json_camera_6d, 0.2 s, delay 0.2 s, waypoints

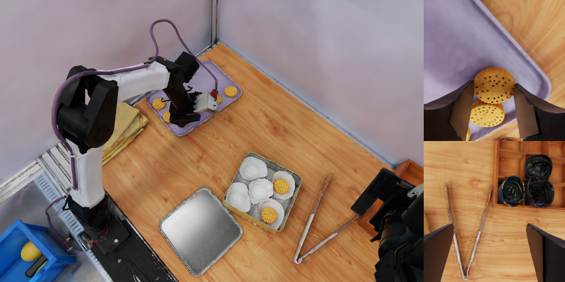R 360 137 479, 62 -24 74, 73 51 -45, 86. L -96 -77 859, 29 44 85, -8 89 -44, 47. Camera 764, 0 -43 -90
{"right": {"position": [0.360, 0.137, 0.479], "rotation": [0.274, -0.825, -0.495, 0.731, 0.512, -0.450], "gripper": 0.086}, "left": {"position": [-0.096, -0.077, 0.859], "rotation": [0.953, -0.064, -0.295, -0.077, 0.894, -0.441], "gripper": 0.047}}

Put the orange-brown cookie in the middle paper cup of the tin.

{"right": {"position": [0.360, 0.137, 0.479], "rotation": [0.274, -0.825, -0.495, 0.731, 0.513, -0.450], "gripper": 0.086}, "left": {"position": [-0.098, -0.091, 0.826], "rotation": [0.954, -0.071, -0.291, -0.068, 0.895, -0.442], "gripper": 0.036}}
